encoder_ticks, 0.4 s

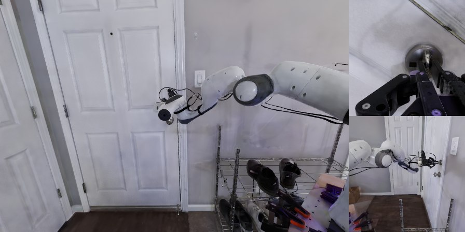R joints 9 65 7 -48 -115 125 -4, 951 41 316, 80 -60 1, -33 -46 -82, 15. Camera 55 616 499, 79 -55 -26, -58 -81 -4
2147,2790,2124,1500,739,3468,2004,15

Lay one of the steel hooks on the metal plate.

2163,2735,2114,1410,748,3442,2038,28
